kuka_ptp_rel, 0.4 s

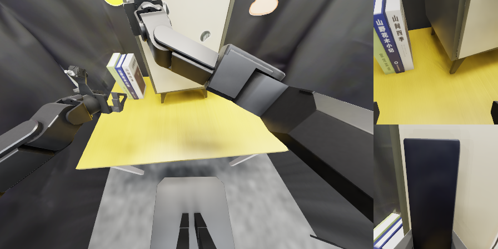R joints -69 -6 67 -77 -42 -47 26, 715 170 502, 91 42 1, 42 -91 0, 28. L joints 7 -63 -23 125 57 31 -30, 535 315 311, 89 -16 -43, -17 -98 0, 99. Torso joints 40. Base. Camera 220 26 601, 51 0 -86, -2 -100 -1

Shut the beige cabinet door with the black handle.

R: PTP_REL {A1 -1.94, A2 -1.42, A3 0.95, A4 4.54, A5 -2.75, A6 -0.62, A7 -2.24}
R: GRIP(0.0)
L: GRIP(100.0)
SET_base({forward 0.0, left 0.0, turn_left 0.16})
